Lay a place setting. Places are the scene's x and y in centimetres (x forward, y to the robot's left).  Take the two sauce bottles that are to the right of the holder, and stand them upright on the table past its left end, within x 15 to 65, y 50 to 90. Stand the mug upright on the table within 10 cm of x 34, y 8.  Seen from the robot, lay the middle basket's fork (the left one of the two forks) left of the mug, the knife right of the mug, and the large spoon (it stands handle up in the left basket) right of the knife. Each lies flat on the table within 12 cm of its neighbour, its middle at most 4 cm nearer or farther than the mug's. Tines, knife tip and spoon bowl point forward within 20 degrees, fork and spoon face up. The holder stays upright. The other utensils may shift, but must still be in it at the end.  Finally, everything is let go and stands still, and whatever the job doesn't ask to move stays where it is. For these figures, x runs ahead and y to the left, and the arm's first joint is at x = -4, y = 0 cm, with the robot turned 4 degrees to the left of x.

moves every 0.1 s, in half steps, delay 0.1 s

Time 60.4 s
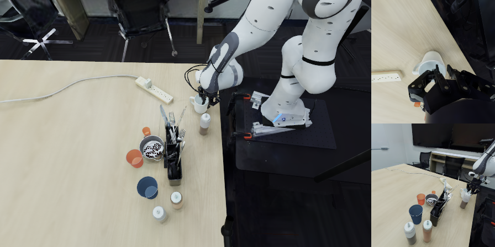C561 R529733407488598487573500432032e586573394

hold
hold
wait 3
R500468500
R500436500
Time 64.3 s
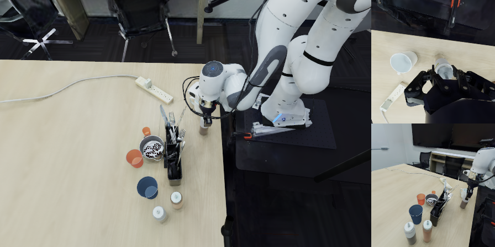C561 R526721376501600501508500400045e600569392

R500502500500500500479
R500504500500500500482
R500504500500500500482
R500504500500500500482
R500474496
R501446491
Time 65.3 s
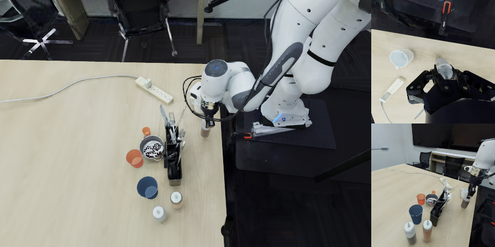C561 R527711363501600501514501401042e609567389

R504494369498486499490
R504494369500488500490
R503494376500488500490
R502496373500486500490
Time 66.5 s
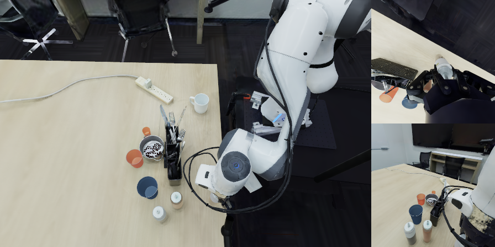C561 R532710282501600500544499410042e581580371

R497532458
R495542481
R495526497
R496504495
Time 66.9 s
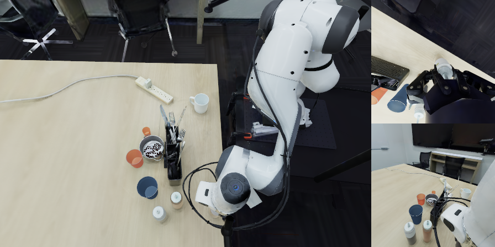C561 R532718277502600500545499411042e575585366

R498488496
R501490498
R501494498
R501494498
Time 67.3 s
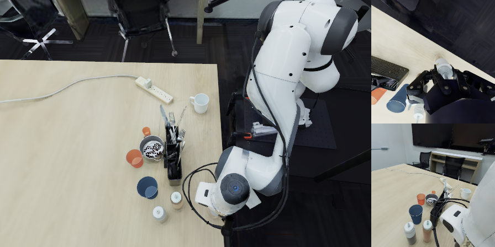C561 R532717277501600500545499411042e575586366

R500496500
hold
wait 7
R498512499501498498490
R498524499
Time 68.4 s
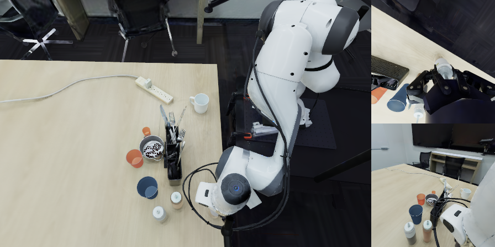C561 R532717277501600501546500411042e575586365

R498526496
R498520496501498503490
R497506498501498503534
R499502497500500500534
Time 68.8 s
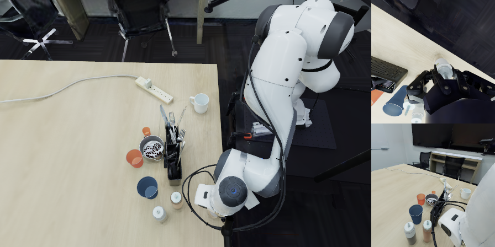C561 R532720277502600501547500412042e574588364

R498502499500500500533
R500504500500500500524
R500504500500500500515
R500504500500500500505
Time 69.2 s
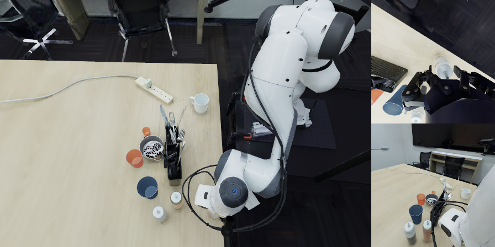C561 R532720276502600501547500412076e574588364

hold
hold
hold
hold
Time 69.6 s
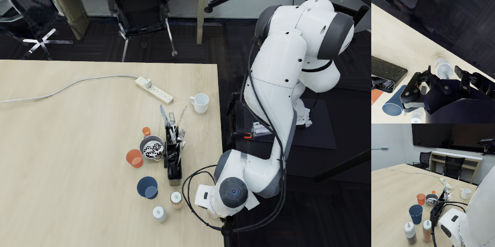C561 R532720276502600501547500412075e575586365

hold
R500472500
R500442500
R499402509
R500386512502498497500
R489410545508494491494
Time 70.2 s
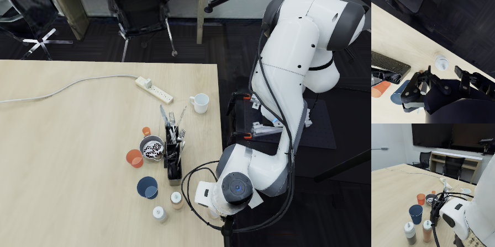C561 R531703277501600501547501412075e579582368

R480438575513488487494
R464464602517484484489
R461468610519482481493
R457480610525478478488
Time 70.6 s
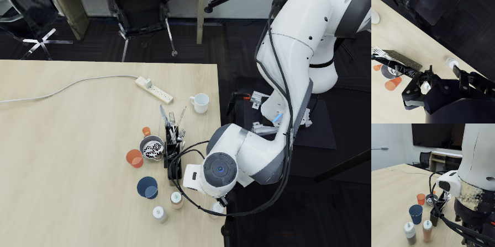C561 R524694297511598514557506418062e581579374

R448490604527474474493
R443504590530472474489
R444508581530472474494
R449508565530472474492
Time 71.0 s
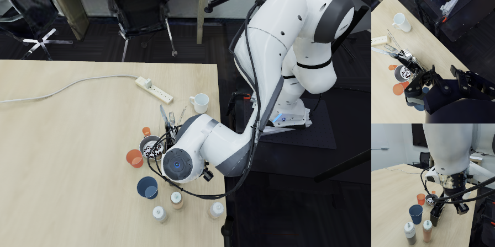C561 R512694318523590538574509433049e572586373

R455506555530472474500
R457508540530472474493
R460510534532472475500
R464510525532472475495
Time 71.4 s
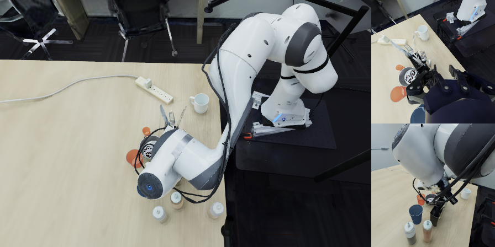C561 R504697329529573562587507452042e560600365

R464510520530472474500
R470506515524478480500
R477502512518484485500
R488494504507492492500
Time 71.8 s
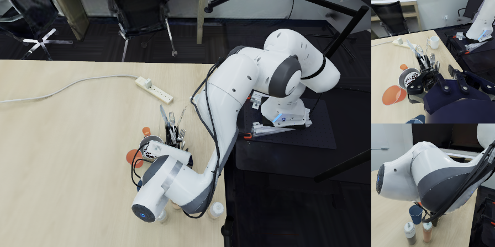C561 R498700333527556578595500468039e555615356

R497492498
R503494499
R504498500
R504498500
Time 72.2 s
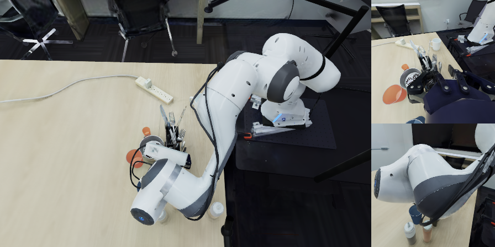C561 R497699333526555579595500469039e555617354

R501496498
hold
hold
hold
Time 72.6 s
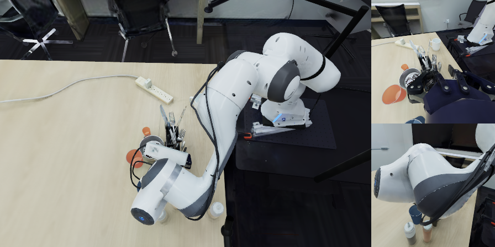C561 R497699333526556579595500469039e555617355

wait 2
R504520512
R506540525
R510552537500502500500
R511548540
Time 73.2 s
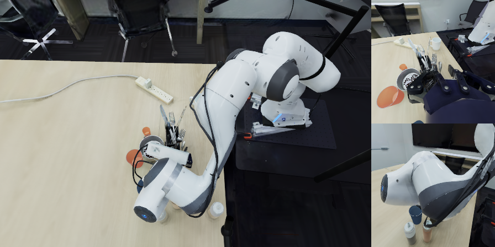C561 R498706337527555579595499468039e555616356

R513532533
R513524529
R507510516499502502461
R501502505499502502461
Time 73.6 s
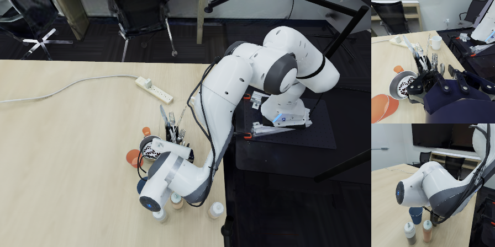C561 R500711343528555579595499467035e554613360

R499498497499500502464
R502500497500500500474
R501502498500500500484
R500502500500500500485
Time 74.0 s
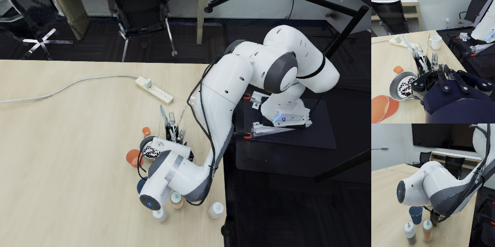C561 R500711343528556578594500467015e554612360

R500502500500500500485
R500500500500500500485
R501486505
R502470513
R502442524
R501426529
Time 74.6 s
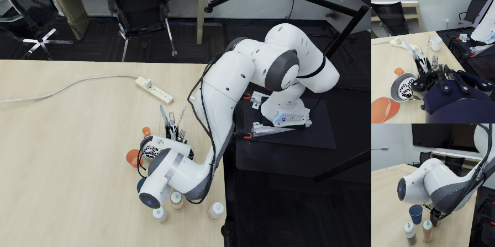C561 R500705346528555579594500467014e556609362

R502422532
R503426534
R501426548
R500424558
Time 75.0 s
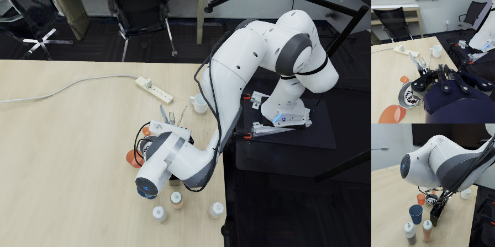C561 R500689353528555579594500467014e560598367

R499434556
R501446545
R502476520
R500492507
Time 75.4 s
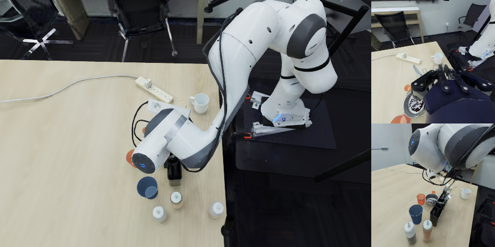C561 R500678362528556578594499467014e565591372

hold
hold
hold
hold
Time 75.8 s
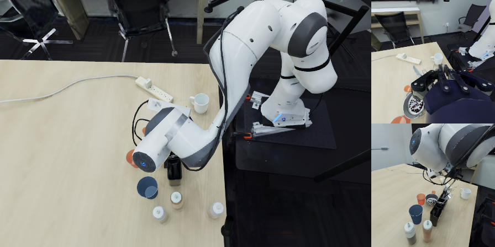C561 R500678363528556578594500466014e567589375

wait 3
R507500523498508503490
R513500543495514509490
R527502579491526515490
R534500598488532521490
R540502611485536521490
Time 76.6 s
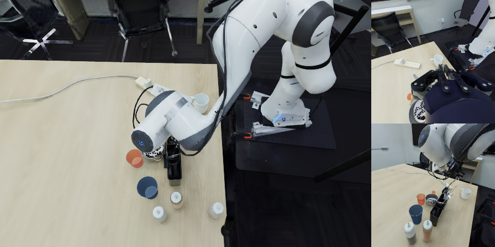C561 R505678380535564568585508448014e575581382

R541504614485538524490
R546512612485540524490
R547520608485538524490
R553532602485538524490
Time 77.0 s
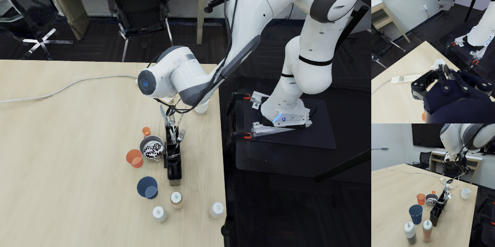C561 R512679401540575552567514427014e588573391

R556542597484538526490
R561554588484540526490
R563560585485540524490
R563572578485538524490
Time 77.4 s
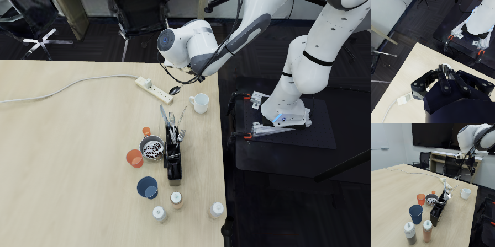C561 R525689422538587531539515409014e601568397

R559578573487538525490
R557586565487538525490
R552592557485538524490
R546602551485540524490
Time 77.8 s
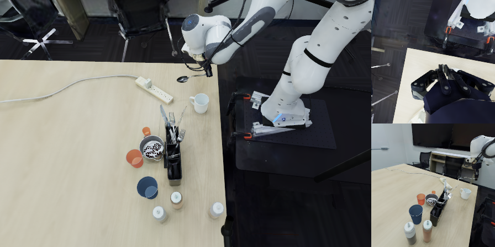C561 R537706436528595512509510401014e605568402

R543608549485540524490
R531608538489530522490
R525604529491524518490
R512596512495514509490
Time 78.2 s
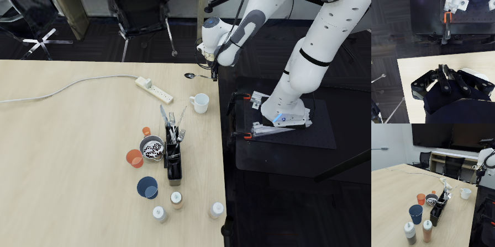C561 R545728445514599499484502401014e595571409

R502592504496504502490
R494566499
R496544500
R499526502
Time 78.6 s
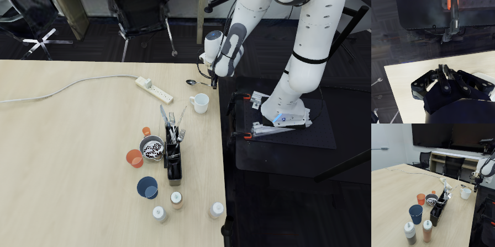C561 R545743445514599498482500402014e581578415

R498524499
R498518499500502500517
R497506501500502500517
R498498499499502502517
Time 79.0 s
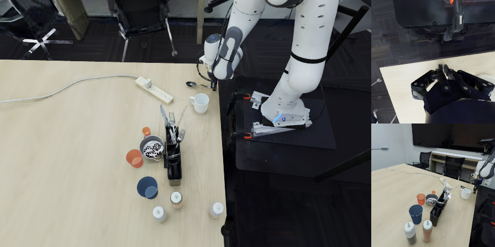C561 R545746446513599498482501402023e577580417

R501500498500502500508
hold
hold
hold
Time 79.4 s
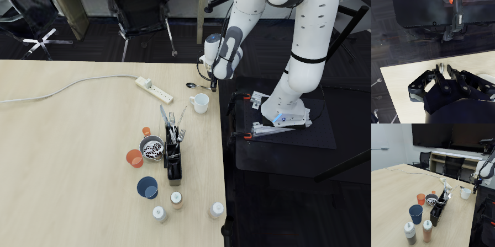C561 R545746445513599498481500402032e579579416

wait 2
R498470499
R497440498
R480402479502510504500
R467392461506520509500
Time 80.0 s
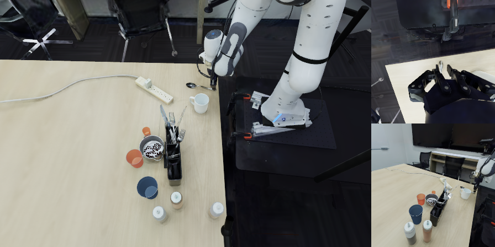C561 R543735445512599498478501403032e587575412

R450402439510526511500
R444412434510530511500
R432428426510532511500
R426438422509532512500
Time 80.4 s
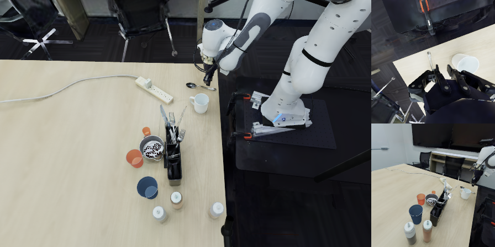C561 R530716431503600504457505410032e604568403

R420448419512530512500
R420450419512532512500
R419454418512532512500
R420456416510532511500
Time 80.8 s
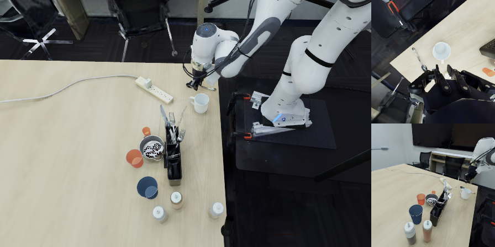C561 R513705413494599512436505423032e606567398

R420464416510532511500
R415470416512532512500
R415476413512532512500
R416480411513532510500
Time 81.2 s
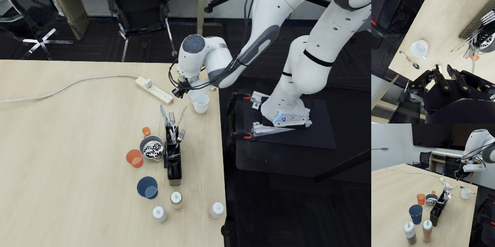C561 R496698394489597521419503441032e599569395

R418486415513530510500
R423492418512528512500
R445496441508520507500
R462496463507514504500
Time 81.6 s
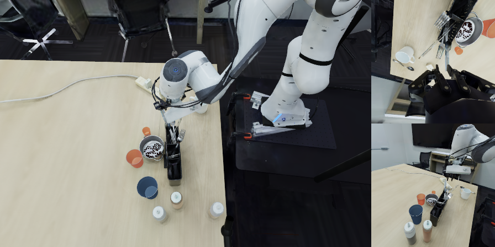C561 R481697377487595530409501458032e587573392

R482496487503508502500
R493500496
hold
hold
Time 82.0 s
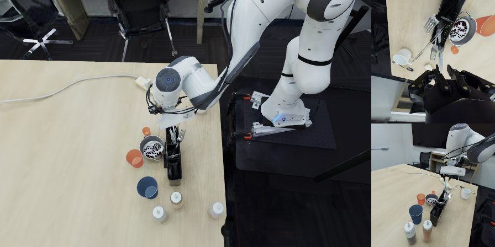C561 R479696376487594532408501462032e583574391

hold
hold
R497518505500496500500
R494540510499492502500
R490556517499492502500
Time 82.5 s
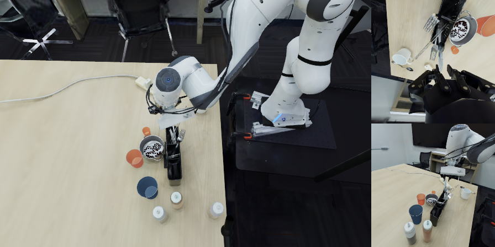C561 R478699376486594531409500459032e581575392

R489556519
R489542514
R492536509500498500500
R495518504500498500468
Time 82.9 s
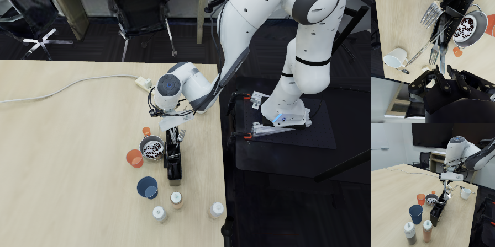C561 R477710380486594531410500457032e576578393

R497504501500500500468
R498496499500500500472
R502498501500500500481
R502500501500500500481
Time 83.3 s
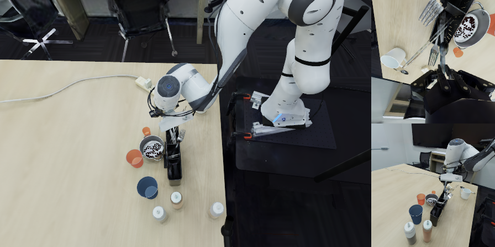C561 R476710380485594530410500457018e575578393

R502500501500500500481
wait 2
R495486511
R489474522
R482454538
R476446547
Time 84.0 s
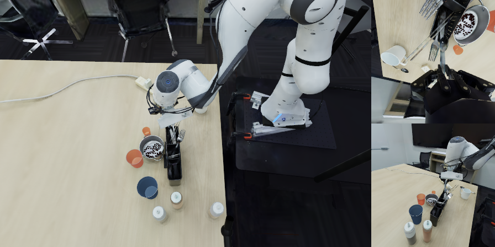C561 R474705384485594530410500457018e578577394

R475438553
R474436554
R474436554
R472434553
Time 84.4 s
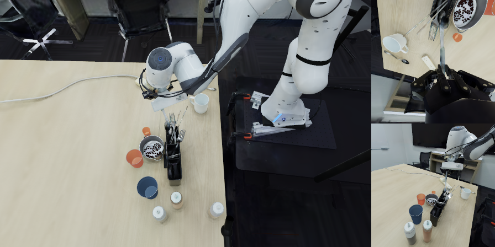C561 R469692396485594530410500457018e582575396

R473432552
R475428548
R484438535
R487448525
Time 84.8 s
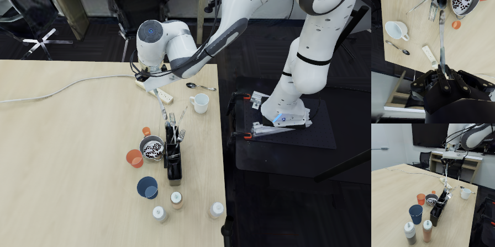C561 R463676407485594530410500457018e585573398

R494476510
R498494503
R501506498
hold
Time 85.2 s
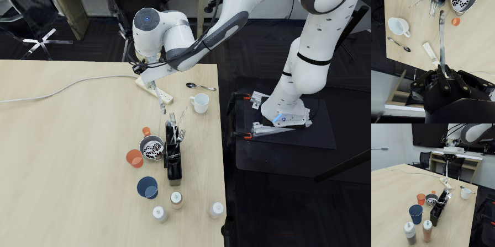C561 R463674408485594530410500456018e586573398

hold
hold
R506502520496492495490
R519504542492486490490
R537514574485476482490
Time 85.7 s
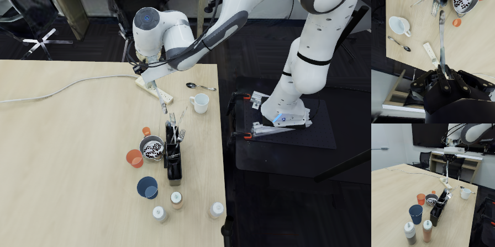C561 R465675412488595527412502452018e586573399

R550522584483466478490
R559546576480462476490
R560562567478462475490
R560584551479462473490
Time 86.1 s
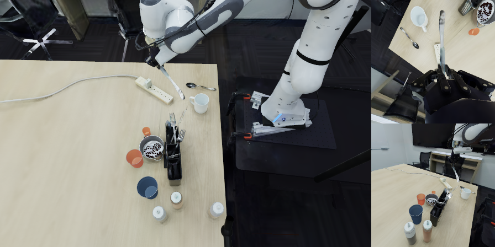C561 R477684428500599512430508429018e586574404

R555592548479462473490
R554598538480462476490
R552598529480462476490
R550602518481464474490
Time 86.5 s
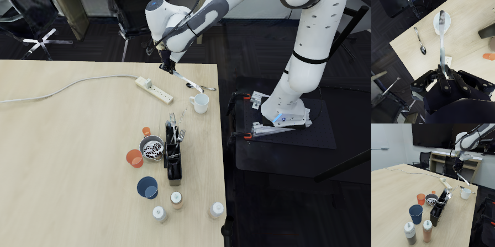C561 R489705437517598500455508411018e577579411

R545606511479464473490
R538606507483468478490
R536604506485472482490
R529596502493484489490
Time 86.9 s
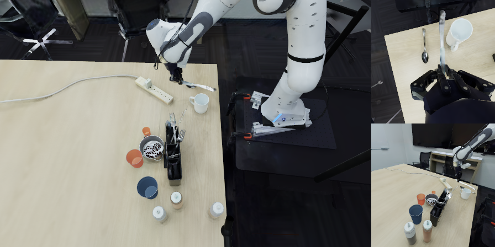C561 R499728438535593493479501402018e566589418

R523590500498494496490
R515564502
R512544500
R502526501
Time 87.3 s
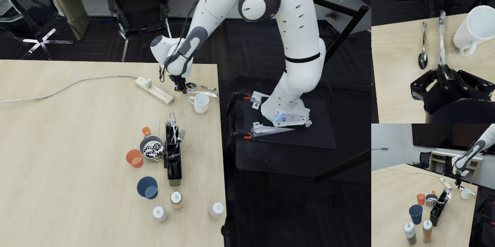C561 R502743438537593492481500402018e560596422

R501524503
R499516502500500500514
R501504503500500500514
R501496503501500498514
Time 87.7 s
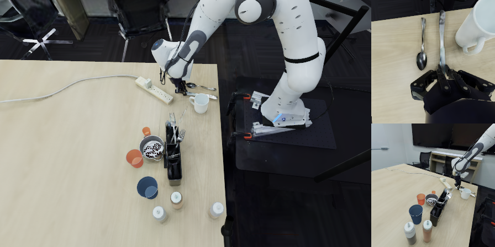C561 R502746438537593492481500402025e558598422

R502498501501500498506
hold
hold
hold
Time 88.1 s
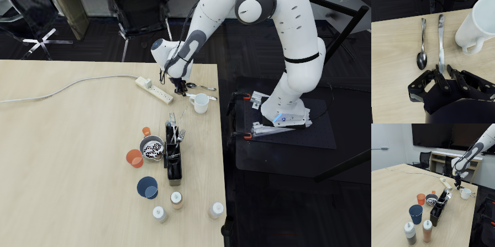C561 R502746438537593493481500402032e558598422

hold
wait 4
R501470498499498502500
R499440497
R503404480495484511500
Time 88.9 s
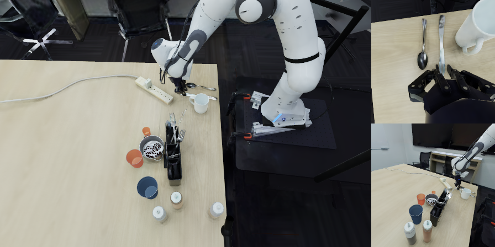C561 R502741438537593494482500402032e562594420

R506394464492472521500
R513408452491466527500
R514424450490462529500
R509438442488462528500
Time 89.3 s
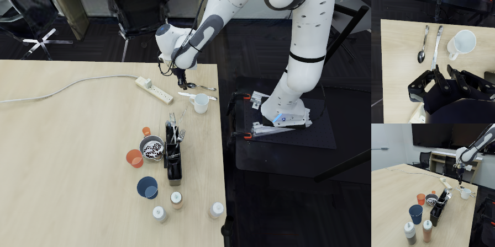C561 R502721430521598496508494401032e577580413

R510440438488462528500
R509442431490462529504
R509446428490462529500
R510452426490462529500
